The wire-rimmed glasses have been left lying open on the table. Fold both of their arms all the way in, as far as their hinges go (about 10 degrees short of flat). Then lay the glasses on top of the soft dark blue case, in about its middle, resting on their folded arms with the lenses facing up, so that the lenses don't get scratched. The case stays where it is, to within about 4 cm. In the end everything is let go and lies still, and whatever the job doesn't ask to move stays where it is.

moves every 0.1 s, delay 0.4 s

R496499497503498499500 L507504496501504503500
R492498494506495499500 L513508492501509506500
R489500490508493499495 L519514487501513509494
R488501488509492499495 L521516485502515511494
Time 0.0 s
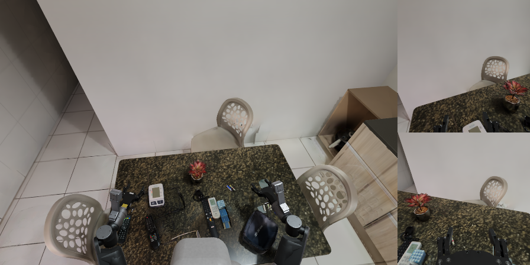C547 R577744382469527591595499532070e573772260 L417740375519524595598504479071e430771250

R487502487509491499493 L522519484501516512492
R488501487509491498500 L523519484501516512495
R488501488509492498494e502497483 L524519484502516512493
R487501488509492498500e505496483 L524519484501516512495
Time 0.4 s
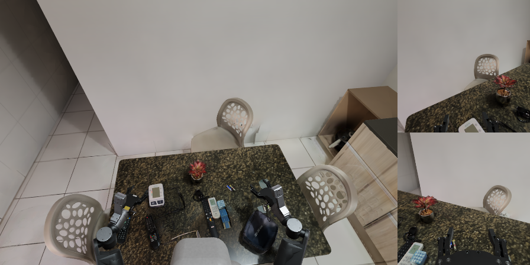C547 R573742379462518591591493540068e572773256 L423742372530523592593515466067e426769244

R487503487509491498494 L523519484501516512493
R486502487509491498500 L523517485502517512495
R487501488509491498494 L524518484502517511493
R487500488510491499500e513495490 L524518484501516512495
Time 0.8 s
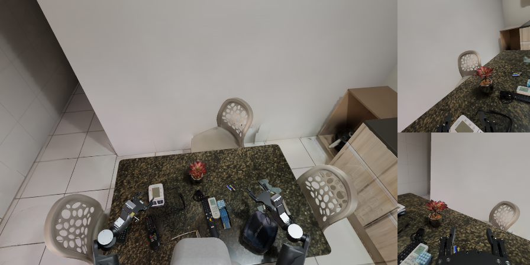C547 R568741374451505587585484549060e570772251 L433749366547527584579531447059e421765238

R487500489510491499495e517494489 L524518484501516512494e473482496
R486504488509491497500 L524517484502516512500e470479498
R486501488509491497495 L522519482502517512494
R487500488510491498500e515495497 L522518482502517512500
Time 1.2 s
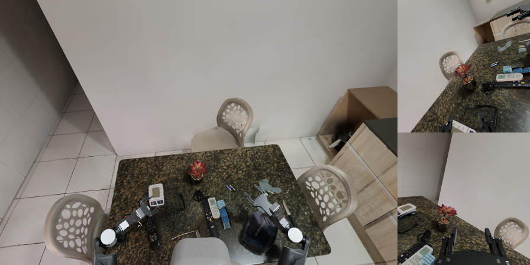C547 R562740369441496580578474557055e571771248 L442754360559532574560543433053e415762236

R487498489510491499495e520493497 L522518483503516512494
R486503489509491498500 L522516484504516511500e476480508
R486501488510491498495 L522516482503517511495e473477510
R487498489510491498500e521493503 L521519480503517512500
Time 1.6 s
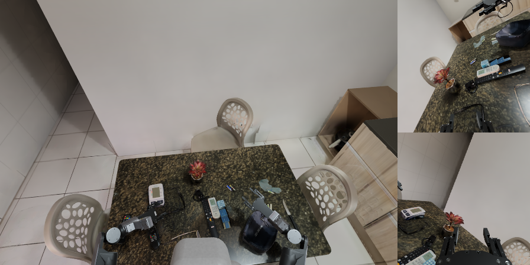C547 R556738363429484569569462562048e576770245 L453761353569543559532555423045e405755236

R487497490511491498500e528490503 L521518482504517512495
R486502488510490497500 L521516482504517511500e483484518
R486502488509491498500 L521515482504517511500e482482520
R487498490511491498500e520492509 L520516481504517512500
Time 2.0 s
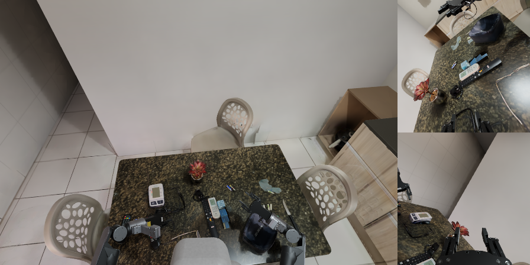C547 R551738358421475556560451563043e581768246 L461768347573552544504562422039e397748239

R487497490511491498493e526489510 L521515482504517511495
R487500489510491497493 L522515482504517511495
R492500494506495498500 L514508490502510507500e492490518
R493498496505496499500e519490507 L513505491502509505500e492489517
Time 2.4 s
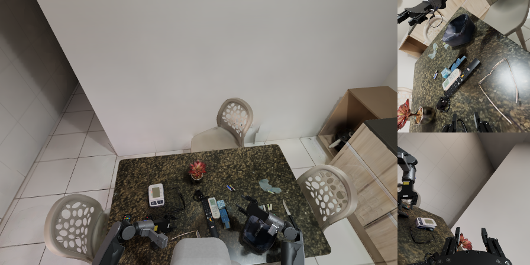C547 R545737353414470541551440562042e588766249 L470775339573562530476564427036e391743245

R492498493507494499500e524486509 L510509490503511508500
R491501492506493498500 L513509489503511507500
R495501497503497499500 L509503494502506503500
R496499498503498499500e514490506 L508503495501505502494e495492511
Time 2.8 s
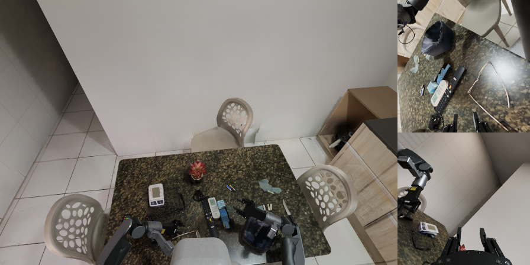C547 R541736349410467529544431558035e594763252 L477780334569570519455562436031e389742252

R496499497504497499500e517488507 L507505495501505503494e494490513
R496501496503496498500 L505505495502505504500
R497500497503497499500 L505504496502504503500
R497499498503498500500 L505503495501504503500
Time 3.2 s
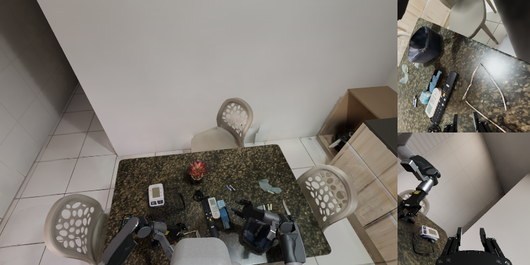C547 R539736346408466520540427556035e600760255 L480783331565574514443560444031e389742257

R497499499502498500500 L506503495501504503500e498495511
R497499498502498500500e509493505 L506502496501504502500e496492512
R498499498503499499500e510492505 L503503497501504503500
R498501499 L502502499
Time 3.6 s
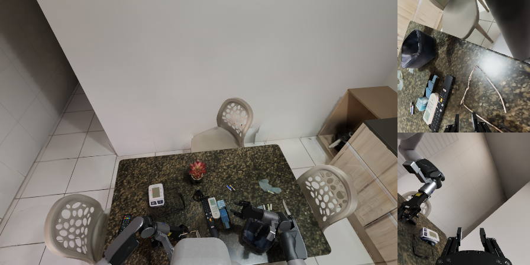C547 R537736345407466515536424554035e604757257 L482785329562577511437558448026e388740260

hold
hold
hold
hold
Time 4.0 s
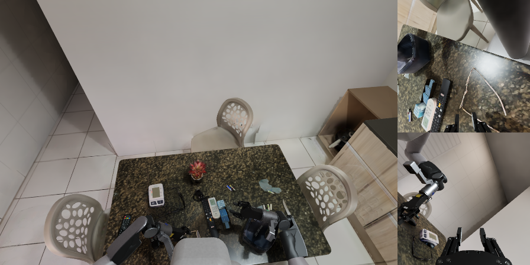C547 R536735344407466512535422552035e606756259 L484786327560579509433556452026e388739264

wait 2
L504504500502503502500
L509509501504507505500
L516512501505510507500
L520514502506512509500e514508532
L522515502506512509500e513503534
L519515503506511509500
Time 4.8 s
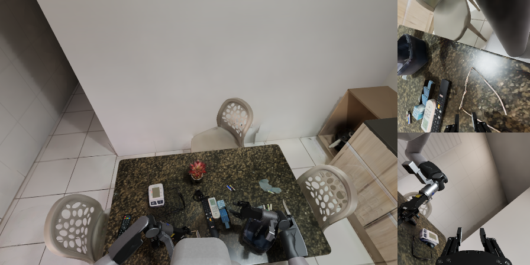C547 R536735344407466512535422552035e606756259 L485788328558581508429555456026e389741266

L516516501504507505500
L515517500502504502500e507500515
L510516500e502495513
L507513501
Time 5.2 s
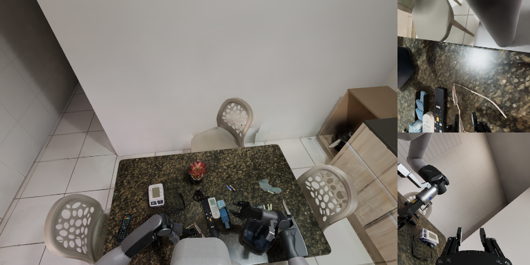C547 R536735344407466512535422552035e606756259 L491793328549587507418549470026e394744275

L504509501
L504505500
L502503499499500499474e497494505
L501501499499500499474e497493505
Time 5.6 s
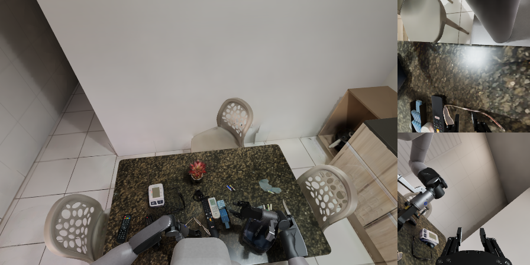C547 R536735344407466512535422552035e606756259 L497801329545589507413545478026e398745282

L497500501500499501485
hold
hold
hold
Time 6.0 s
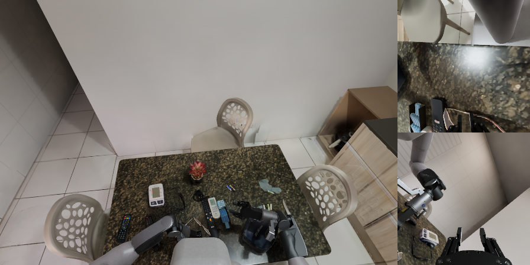C547 R536735344407466512535422552035e606756259 L498803329546589506414546478008e398745283

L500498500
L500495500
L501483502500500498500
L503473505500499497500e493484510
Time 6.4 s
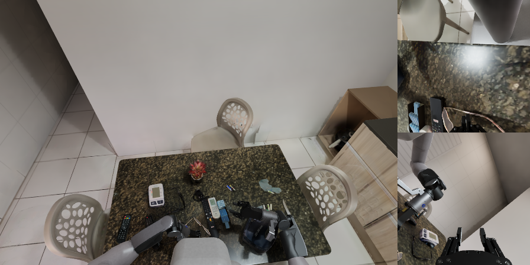C547 R536735344407466512535422552035e606756259 L498803329545589506414545477000e398744284

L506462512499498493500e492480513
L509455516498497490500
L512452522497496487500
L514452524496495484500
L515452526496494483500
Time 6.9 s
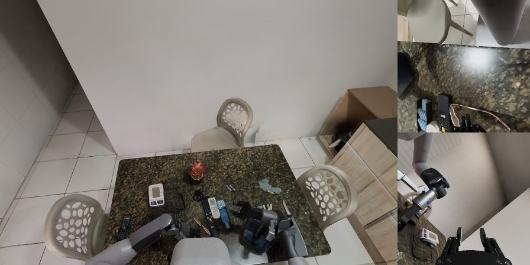C547 R536735344407466512535422552035e606756259 L499797329547588505415547476000e397742285

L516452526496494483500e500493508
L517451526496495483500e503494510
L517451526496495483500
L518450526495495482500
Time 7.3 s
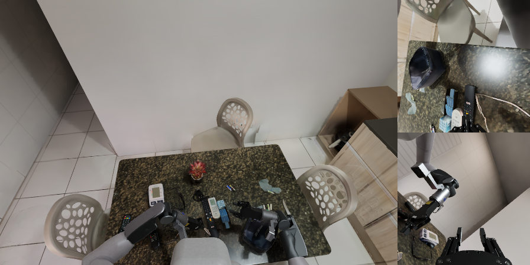C547 R536735344407466512535422552035e606756259 L505776336565576503429563468000e395737289

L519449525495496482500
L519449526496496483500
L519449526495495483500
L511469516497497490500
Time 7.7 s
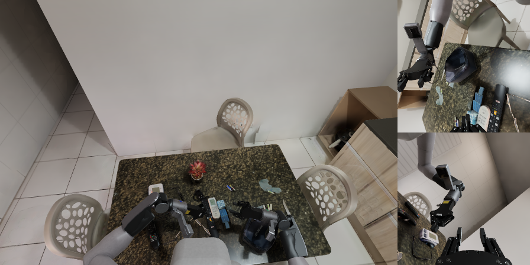C547 R536735344407466512535422552035e606756259 L511756346582557504450576459000e397736292

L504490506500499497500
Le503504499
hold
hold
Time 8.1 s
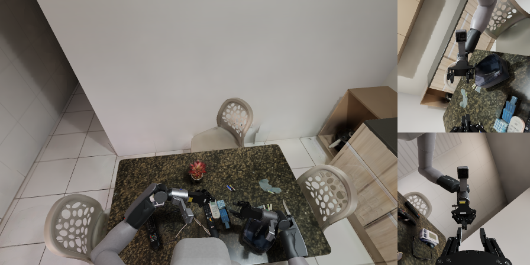C547 R536735344407466512535422552035e606756259 L518737355593537506471582451000e402738297

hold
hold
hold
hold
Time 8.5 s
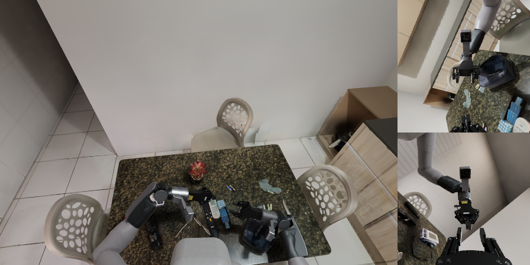C547 R536735344407466512535422552035e606756259 L519736356593535507472583451000e403739297

L493513497501498504514
L486527495501496509508
L482534493501495512511
L483534492501496512505
L483534491501496512500
L489522494501497507500
L490522494500498507507
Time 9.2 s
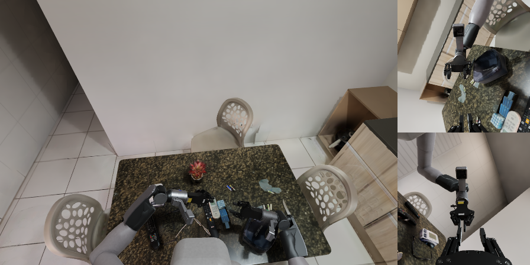C547 R536735344407466512535422552035e606756259 L515742356590543511468581451008e400738295

L486529494501496510507
L483534492501496512500
L484534491500496511500e495503488
L483534492500496511500e496504489
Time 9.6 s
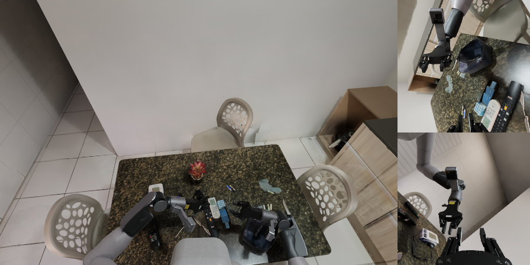C547 R536735344407466512535422552035e606756259 L510753353582554516459577450013e396737290

L485532491499496511500
L484533492499496511500
L485533492499496511500
L486531492499496510500
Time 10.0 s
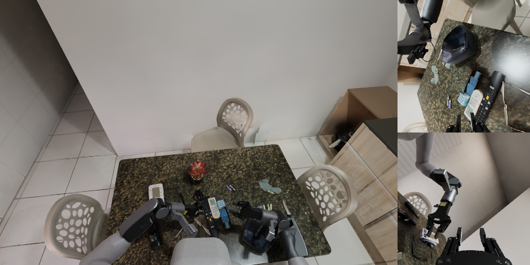C547 R536735344407466512535422552035e606756259 L503766351571566522451570449019e394737286

L492519493499498506500
L493516494499499505500
L492516497500499506500
L493516496499498505500
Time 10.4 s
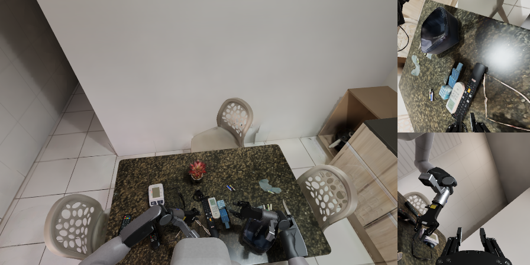C547 R536735344407466512535422552035e606756259 L497779349559577526444561445019e393737284

L495512496499498504500
L497510496500499503500
L498508496500500503500
L498508496e498495503
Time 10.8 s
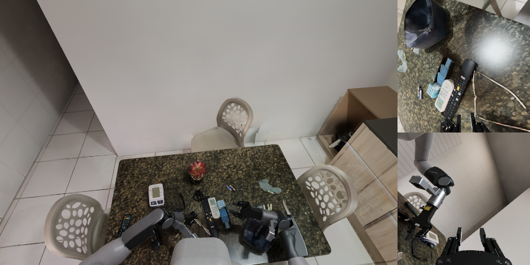C547 R536735344407466512535422552035e606756259 L494786348551581527441556443019e393738283

L498507497500500502500e498495503
L495507499500499503500
L496506499
L499503499
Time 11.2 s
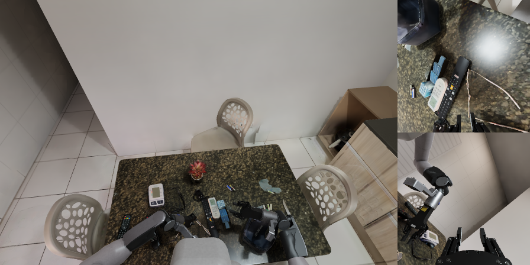C547 R536735344407466512535422552035e606756259 L493789346547584527439554442019e393738283

hold
hold
hold
L503507504500497505500
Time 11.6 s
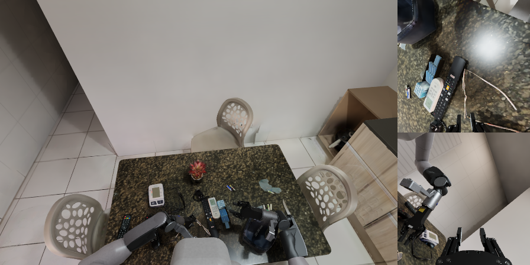C547 R536735344407466512535422552035e606756259 L491792346545585527438552441019e392737284

L507514507501494508500
L515517508501495506500
L514520508500497505500
L511518507500499503500e513502515
L508515505e507498511
L503510504
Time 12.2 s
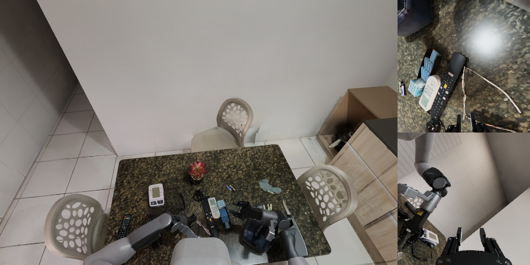C547 R536735344407466512535422552035e606756259 L493796348537588530438548438019e396740287

L502506502
L502501501500500500481
L501500501500500500481
L500499501500500500490
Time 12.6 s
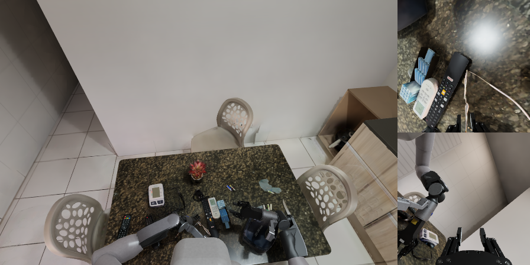C547 R536735344407466512535422552035e606756259 L496803351533589531437546437019e401742292

L500500500
hold
hold
L500497500
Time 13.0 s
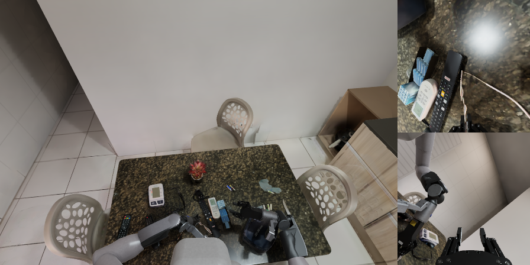C547 R536735344407466512535422552035e606756259 L497803351533589531437546437005e402742293

L500495500
L501488501
L500482501e496487508
L500476502e495484510
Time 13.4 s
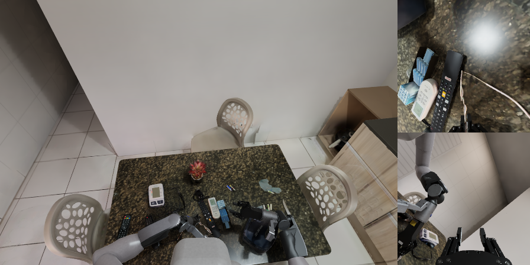C547 R536735344407466512535422552035e606756259 L497803351533589531437546437005e402742293

L499474503
L500483501
L500493502
hold
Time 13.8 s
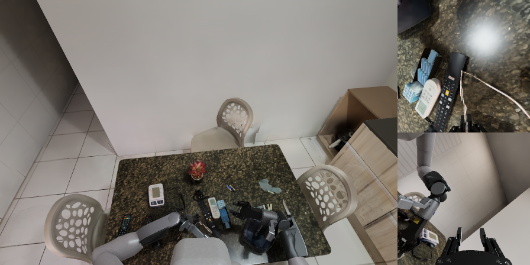C547 R536735344407466512535422552035e606756259 L497799351533589530438545436005e401740294

hold
L504487501500502496496
L508475502500504491496
L512462505501505487496
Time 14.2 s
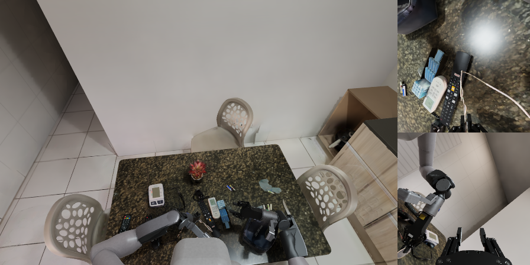C547 R536735344407466512535422552035e606756259 L497794351533589531437545437005e400737296

L513457505500506485496
L515454505500507484496
L514454507501507484496
L513455507501506484496
L513455507501506484496
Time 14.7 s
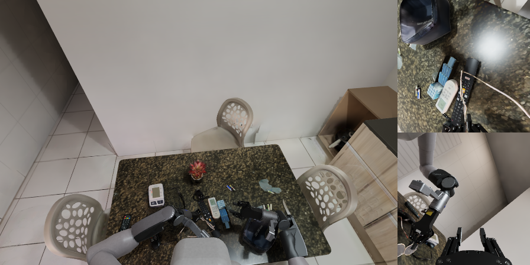C547 R536735344407466512535422552035e606756259 L501783351547584527440553440005e398735295

L513456506500507484496
L514457506500507484496
L514458506501506484496
L515459505500506484496
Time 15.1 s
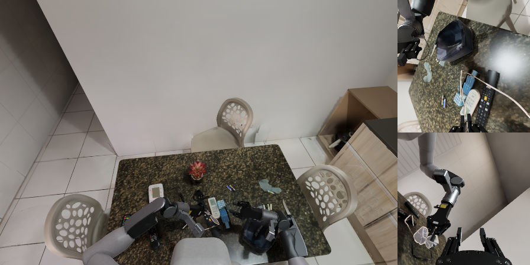C547 R536735344407466512535422552035e606756259 L508765352568570521448567446005e396733293

L514462505500506485496
L513462505500506486496
L508477503500503492496
L503492503
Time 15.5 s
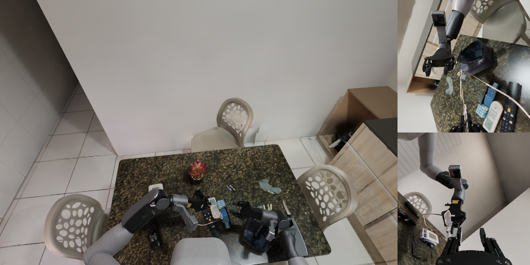C547 R536735344407466512535422552035e606756259 L514748353584552513459577451004e397734295

hold
hold
hold
hold
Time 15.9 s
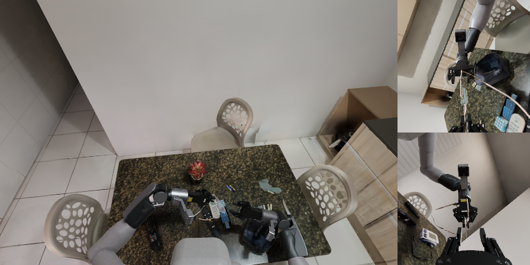C547 R536735344407466512535422552035e606756259 L517737354592539507468583454004e400735297

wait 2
R493498501500497502500
R486496502500495504500
R481494503500494505500
R480493503500495504500
R485494502500496503500
R488495502
R489496502
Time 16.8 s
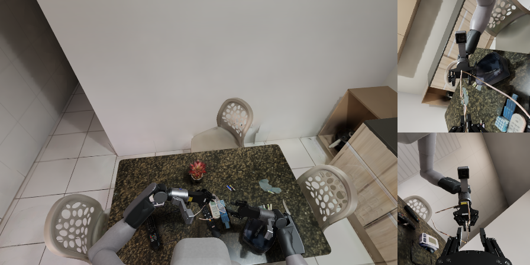C547 R533734344407463508535423554035e605757262 L518736355592539508469583454004e400735297

R490495501e499501504
R493495500e501499503
R494497499
R494497500
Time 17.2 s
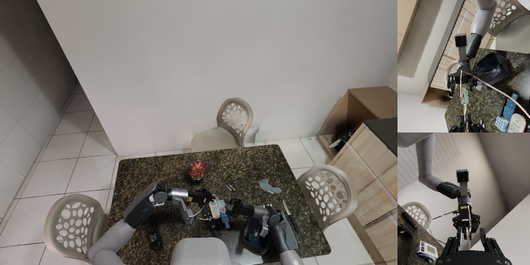C547 R527733345408461504535424555035e602759266 L518736355592539508469583454004e400735297

R493496500
R494497500
R496497500
R496497500
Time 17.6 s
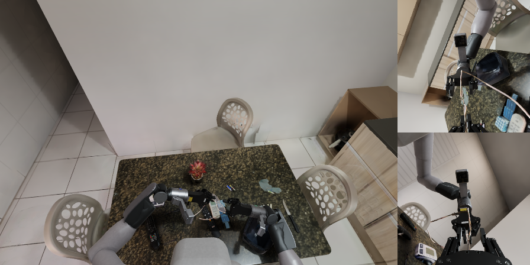C547 R524731345408460504535424555035e602759267 L518736355592539508469583454004e400735297

R497498500500499501466
R499499500500499501466
R500500500500500500478
hold
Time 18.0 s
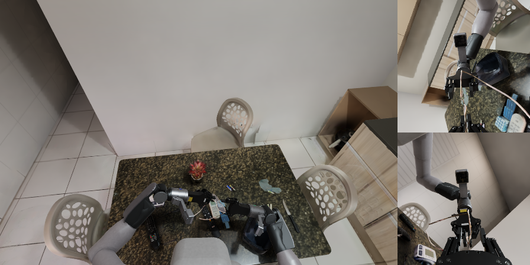C547 R522730345408460504535424556035e600760267 L518736355592539508469583454004e400735297

hold
hold
hold
hold
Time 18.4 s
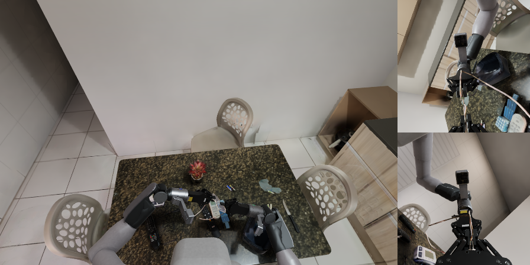C547 R521730345408460503535424556005e600760268 L518736355592539508469583454004e400735297

hold
hold
L499500500500500500514
L499500500500500500514
L500500500500500500511
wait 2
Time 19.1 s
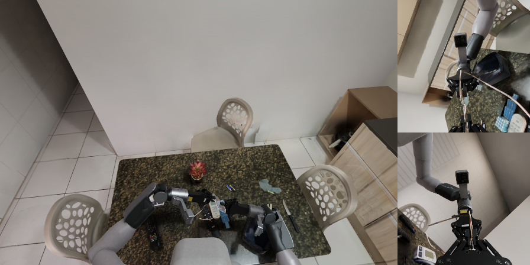C547 R521730345408460503535425556005e600760268 L518736355592539508469583454005e400735297

hold
hold
L493496499
L485493499
